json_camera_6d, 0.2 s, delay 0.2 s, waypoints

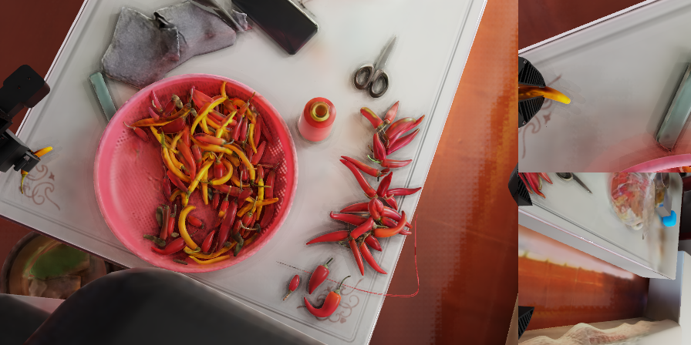R 435 -17 786, 8 -68 73, 99 11 -1, 94. L -413 -25 943, 0 19 98, 74 66 -13, 8. Camera 967, 0 -18 -98
{"right": {"position": [0.435, -0.017, 0.786], "rotation": [0.078, -0.727, -0.682, 0.994, 0.111, -0.005], "gripper": 0.094}, "left": {"position": [-0.413, -0.025, 0.943], "rotation": [0.668, -0.731, 0.136, 0.744, 0.656, -0.126], "gripper": 0.008}}

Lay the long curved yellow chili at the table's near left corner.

{"right": {"position": [0.435, -0.017, 0.786], "rotation": [0.078, -0.727, -0.682, 0.994, 0.111, -0.005], "gripper": 0.094}, "left": {"position": [-0.418, -0.018, 0.966], "rotation": [0.667, -0.731, 0.143, 0.745, 0.655, -0.125], "gripper": 0.006}}
